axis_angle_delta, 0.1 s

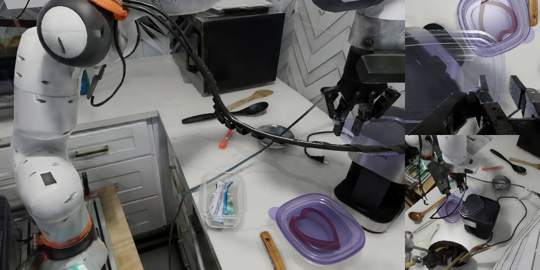R 578 -264 271, -1 0 -100, -89 46 1, 32. Camera 118 -554 592, 35 74 -58, 90 -44 -2

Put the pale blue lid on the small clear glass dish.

position: -0.2 0.2 0.1; rotation: 0.08 -0.93 0.35 0.6; gripper: 3.2
